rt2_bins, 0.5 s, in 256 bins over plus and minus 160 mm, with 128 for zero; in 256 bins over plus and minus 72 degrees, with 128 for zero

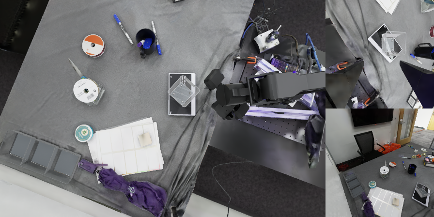R 263 118 170, 35 6 -93, 88 -37 31, 84. Camera 410 268 855, 2 -5 -100, -93 -36 0

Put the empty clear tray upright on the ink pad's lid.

1 128 128 128 128 128 128 1
